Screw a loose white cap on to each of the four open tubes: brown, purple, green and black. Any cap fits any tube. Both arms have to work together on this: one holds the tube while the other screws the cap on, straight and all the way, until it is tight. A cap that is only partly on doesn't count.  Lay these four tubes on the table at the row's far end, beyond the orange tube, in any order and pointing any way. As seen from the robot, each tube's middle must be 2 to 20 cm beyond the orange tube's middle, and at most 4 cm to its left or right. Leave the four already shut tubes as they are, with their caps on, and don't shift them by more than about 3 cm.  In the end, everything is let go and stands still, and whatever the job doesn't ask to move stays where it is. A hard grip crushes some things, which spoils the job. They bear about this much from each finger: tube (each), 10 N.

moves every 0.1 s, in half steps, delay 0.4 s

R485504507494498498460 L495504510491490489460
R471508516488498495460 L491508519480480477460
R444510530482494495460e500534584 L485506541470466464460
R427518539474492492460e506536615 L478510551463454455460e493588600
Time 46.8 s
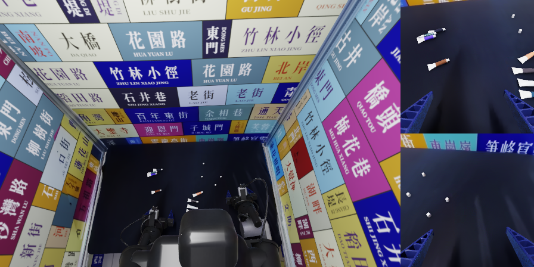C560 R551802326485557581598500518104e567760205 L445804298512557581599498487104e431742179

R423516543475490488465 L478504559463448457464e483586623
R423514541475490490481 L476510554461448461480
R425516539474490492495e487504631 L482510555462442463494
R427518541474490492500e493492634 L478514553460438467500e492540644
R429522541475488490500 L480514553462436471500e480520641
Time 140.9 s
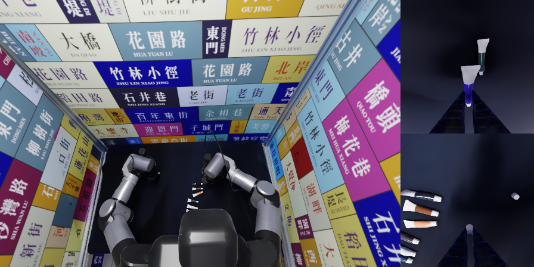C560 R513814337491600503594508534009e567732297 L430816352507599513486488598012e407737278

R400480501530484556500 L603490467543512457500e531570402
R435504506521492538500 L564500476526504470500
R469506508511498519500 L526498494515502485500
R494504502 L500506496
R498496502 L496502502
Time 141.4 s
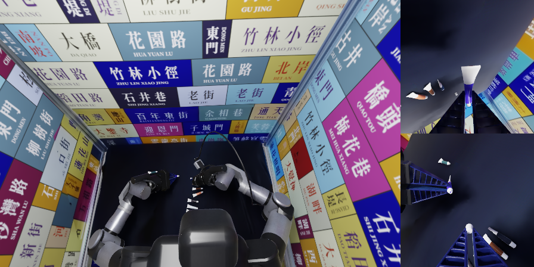C560 R481798338431569524565544562009e582739287 L463806345555568548489449585012e398750251

R498496500
R498496500
R498496500
hold
hold
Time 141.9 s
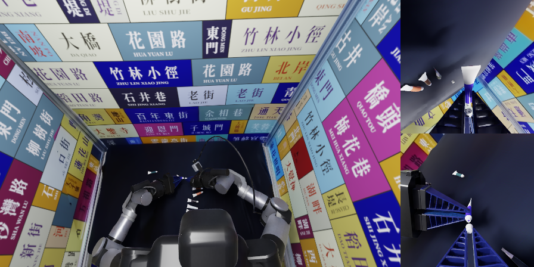C560 R475799339423558527558547566009e580745283 L469805343562557553485442580012e402755244

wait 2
R496504502498498500500
R494506504496496498500
R492510505
R492512503498498496500
R494512500
R494508502
R494508500
R496508502
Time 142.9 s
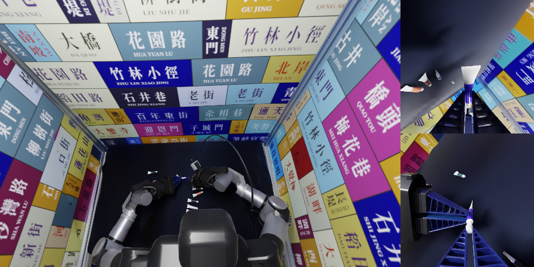C560 R474799340423559524558547567009e578744284 L469806343562557553484442580012e402755244

R496506502
R494506502
R496504500
hold
hold
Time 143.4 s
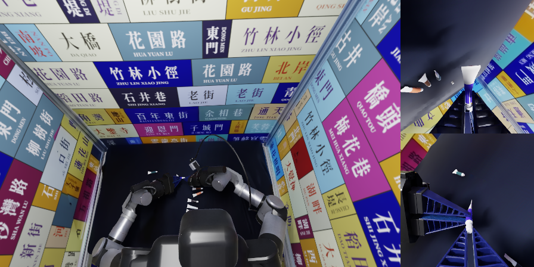C560 R472801340424560524558547567009e576745285 L469806343562557554484442580012e402755244

hold
R498500500465526510500
R498500500428554521500
R500500502420562525500
R500502502422564525500
R500502502422564525500
R500502502422562525500
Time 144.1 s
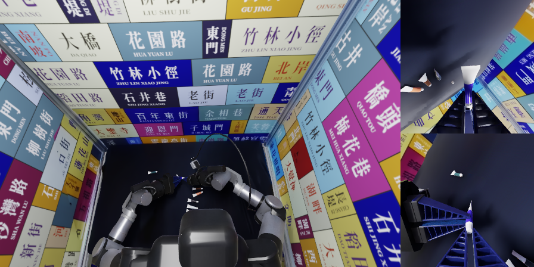C560 R472802340424561523563561547009e575746285 L469806343562557553484442580012e402755244

R502502500457534513500
R502502500492506501500
hold
hold
hold
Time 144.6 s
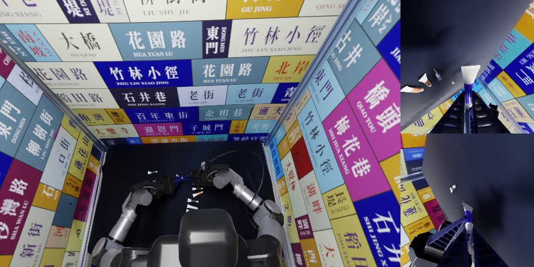C560 R471802340424560523550578462009e573750281 L469806343562557553484442580012e402755244

R502500502484512505500
R502500502469524510500
R500500500465528512500
R500500500465528510500
R500502500465528510500
R498502500467528512500
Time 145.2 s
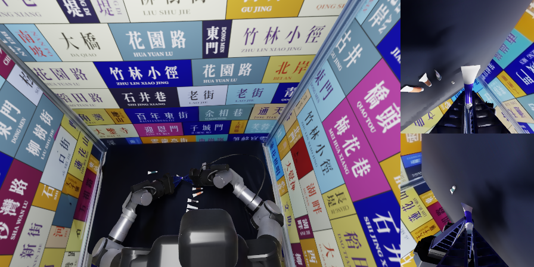C560 R471802340424561523546575453009e572751281 L469806343562557553485442580012e402755244

R500500498467528512500
R500500498465526510500
R500500498465526510500
R500500498465526510500
R500502498467526512500
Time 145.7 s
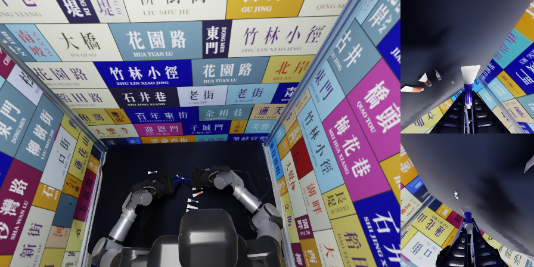C560 R471802340424560523518555418009e572753278 L469806343562557553484442580012e402755244

R498502498467528512500
R498502498465528510500
R500500498465526510500
R500500498465526512500
R500502498465526512500
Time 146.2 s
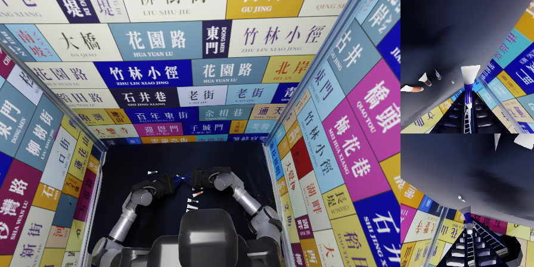C560 R471802340424560523491525404009e571755275 L469806343562557553484442580012e402755244

R498502498467526510500
R500500500500500500500
R500500500500500500500
R500502500490508503500
hold
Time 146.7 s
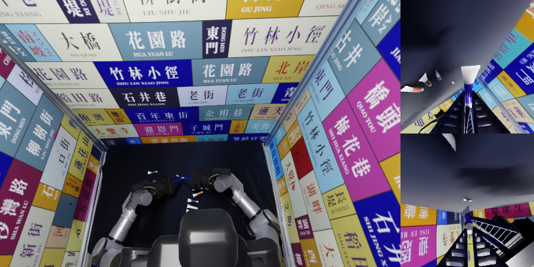C560 R471802341424560523465491407009e569758273 L469806343562557553484442580012e402755244

hold
hold
hold
R500500500480516505500
R502500500463530509500
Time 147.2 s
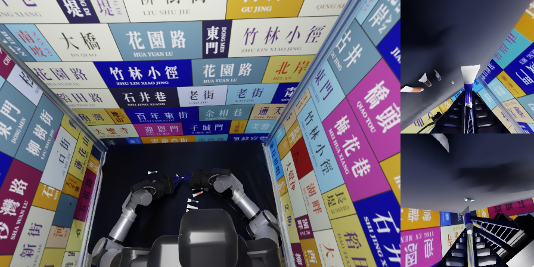C560 R471802341424560523463488408009e569758272 L469806343562557553484442580012e402755244

R500500498479516507500
hold
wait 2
R500500500482514505500
R502500500463530511500
R500500498478518506500
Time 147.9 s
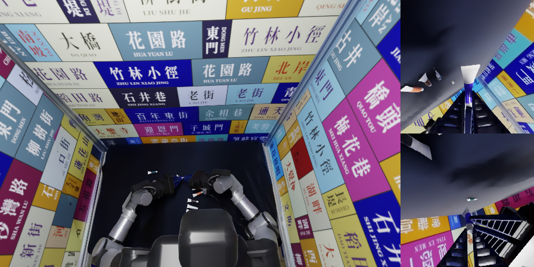C560 R471802341424560523452472417009e568759270 L469806343562557553484442580012e402755244

R500500498
hold
hold
R500498500500500500514
R500498500500500500514
R500498500500500500508
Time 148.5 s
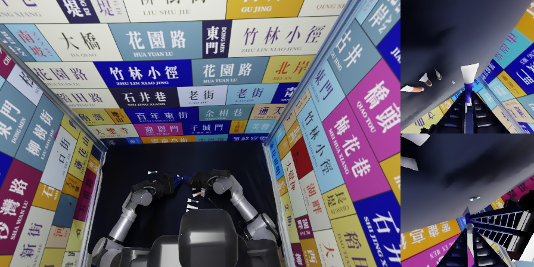C560 R471802341424561523444457430009e566761269 L469806343562558553485442580011e402755244

hold
hold
hold
R510492499
R518486495
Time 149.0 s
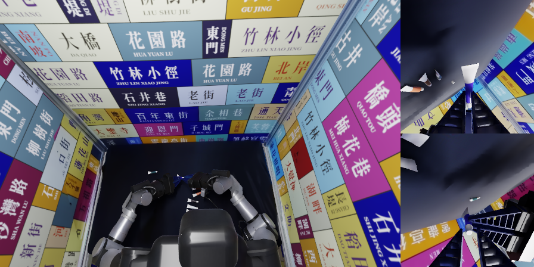C560 R471802340424561523444456430022e567760269 L469806343562557553484442580010e402755244

R528484494513488487500
R532484494524476476500
R550482497535456460500 L512504501491500507500
R572484497544440447500 L526510502483498513500
R578486507544434447500 L550510505476500522500
R572496505537430450500 L562520506470500530500
R577504511531428452500 L569516511470502530500
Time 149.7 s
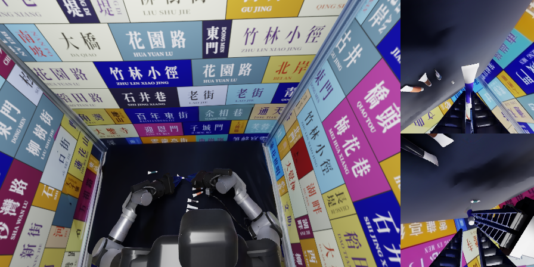C560 R476799339428566522447468421022e571758270 L469806343562557553484442580010e402755244

R581508514527426454500 L563526510468500530500
R583510518525424458500 L557532510468498532500
R583512516519422459500 L554536508468498534500
R581514516515420463500 L544544507467496536500
R577514517510418467500 L536550506467496536500
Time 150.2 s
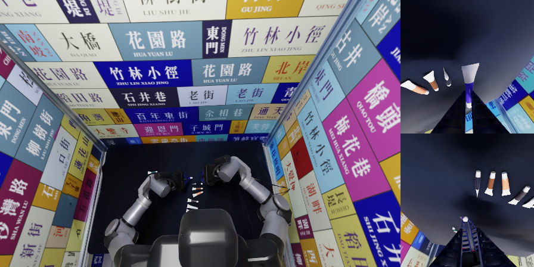C560 R496797340454588513505517402022e579741287 L480811344546581537493462592010e411755262

R579516517506420470500 L516544505476496528500
R577518517504418472500 L500534502483496521500
R577520517502418476500 L492526501491498511500
R573518517499418480500 L496516502
R557514512499440486500 L494512500
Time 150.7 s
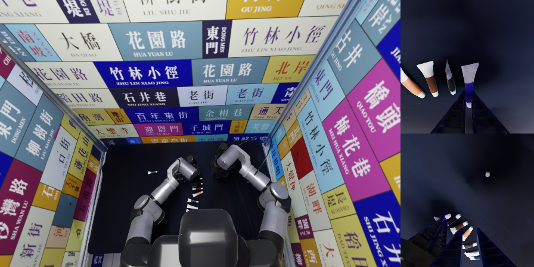C560 R520800344483599504583516447022e576728297 L495823346516598509497492600010e442745286

R541512509499460492500
R522508506498480498500 Le492494505
R508502503 Le492494505
L494500502
L496500500
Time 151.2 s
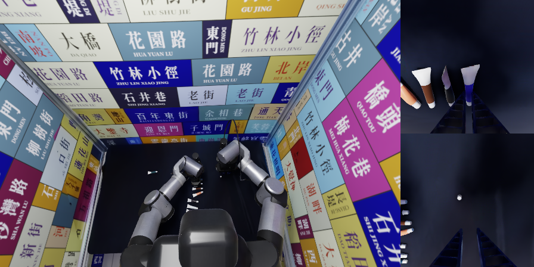C560 R537805348499600500599501514022e572723300 L495828346509600503497497600010e452740290

hold
hold
hold
R498504500 L500500500500500500511
R496508500 L500500500500500498511
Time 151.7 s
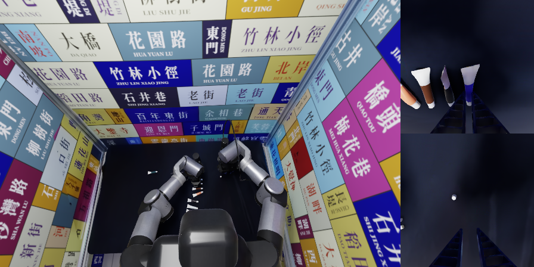C560 R539805349500600499598500519022e571723300 L495828346509600503497497600010e452740290

R492516499 L500498502500500498506
R490522501 L500496500
R490524499 L496472500
R492524499 L490448499
R492524499 L455422507502498500500e427482513
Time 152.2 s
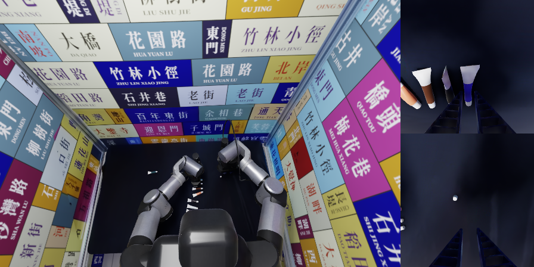C560 R538806349500600500598500519022e571723300 L495828346509600503497497600020e451739291

R492524499 L423406513e405474511
R492524499 L384432520504498506500
R492526497 L378462520504496504500
R492524497 L364494519504494504500
R492524497 L364508521504494504500
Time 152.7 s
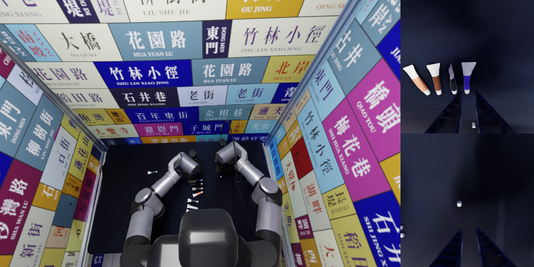C560 R535811350500600500598500519022e566725301 L488815346509600503495497600020e440738292

R492524499 L364522519502494504500
R492524499 L364530521502492504500
R494524500 L368542519504490506500
R494524500 L377548518504492506500e487510487
R498518500 L407548512502494504500e504510496
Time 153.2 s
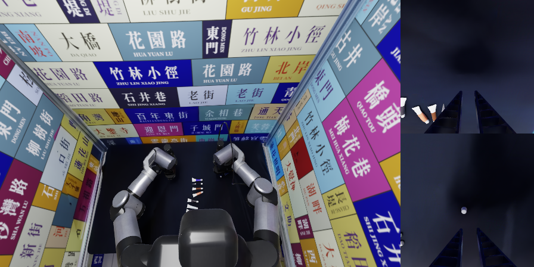C560 R533817350500600500598501519022e562727300 L453810352504600507492493599020e420734289

R500512500 L439544506500492500500
R500508500 L474524502
L494504502
L504496504
L504498504
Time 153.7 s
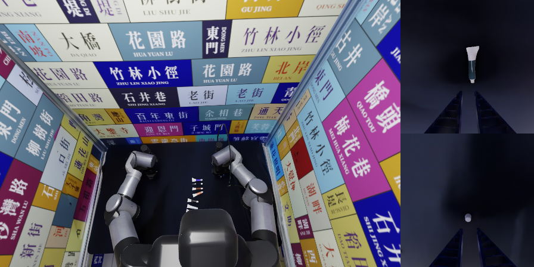C560 R531822350500600499598501519022e557729300 L425819357499599510487490599020e414735286

L504498504
L504498502
hold
hold
hold
hold
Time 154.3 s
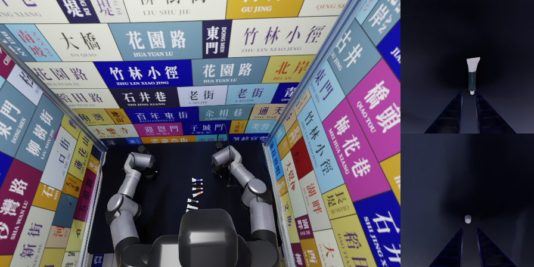C560 R531823350500600499598500519022e556729300 L422823357499600510485490598020e416735287

R500502502 L496504502500500500494
R498506502 L494508506500500500494
R498506502500498500500 L498506506
R498506500 L500506506
R500508500 L500508506
R500508500 L502508506
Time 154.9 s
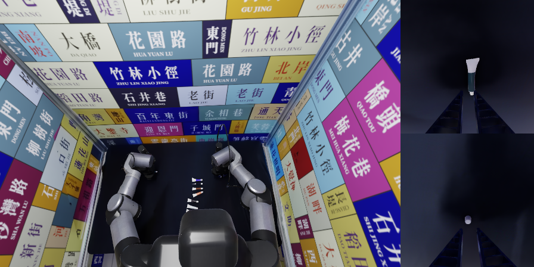C560 R531823350500600499598500519022e555729300 L421823357499600510485490598016e416735287

R500510500 L502508504
R500512500 L502510504
R500512500 L502510502
R502512500 L502510502
R502508500 L502508502
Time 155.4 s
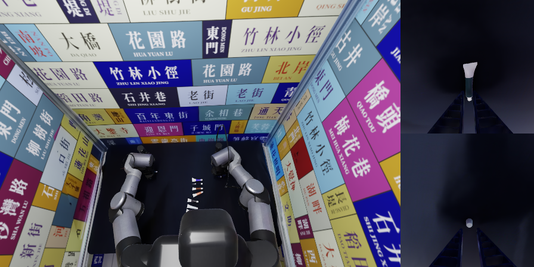C560 R531825350500600499598500520022e554730300 L421825358499600510485490598015e419734289

R502506500 L502506502
R500508500 L502506504
R498504500 L502504502
R500500500 L500500500
hold
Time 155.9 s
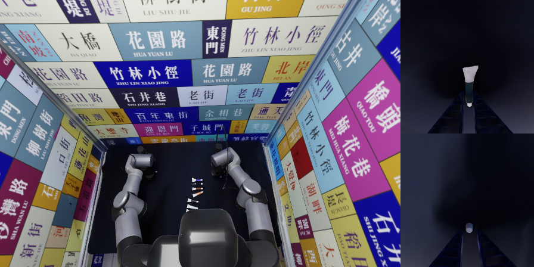C560 R531828350500600499598500520022e550731299 L420828359499600510485490598015e422734290

hold
hold
hold
R502500500500500500485 L500500500500500500495
R500500500500500500485 L500500500500500500495
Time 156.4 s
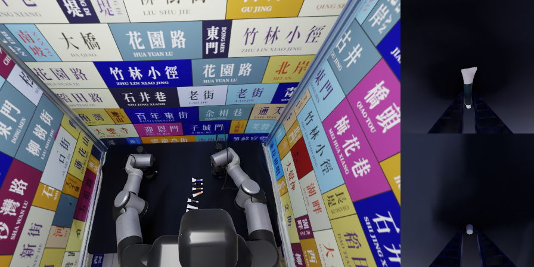C560 R530828351500600500598500521022e549731299 L420829359499599510485490598015e423734291

R500500500500500500494
hold
hold
hold
hold
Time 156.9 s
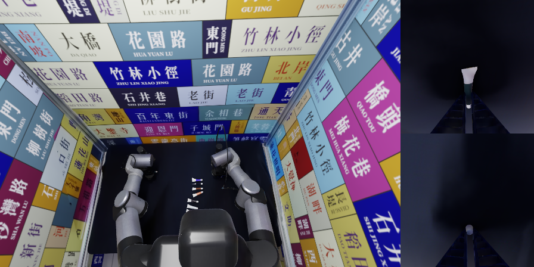C560 R531828351500600499598500520010e550731299 L420829359499599510485490598010e423734291

hold
hold
hold
L500500500500500500505
L500500500500500500505
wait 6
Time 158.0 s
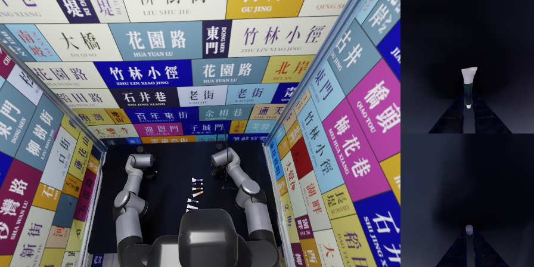C560 R531828351500600499598500520010e550731299 L420829359499599510485490598014e423734291

L500500500500500500494
L500500500500500500494
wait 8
L500500500500500500508
L500500500500500500508
L500500500500500500505
hold
hold
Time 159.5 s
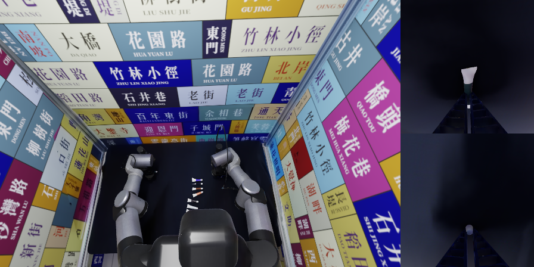C560 R531828351500600499598500520010e550731299 L420829359499599510485490598008e423734291

hold
hold
hold
L500500500500500500493
L500500500500500500493
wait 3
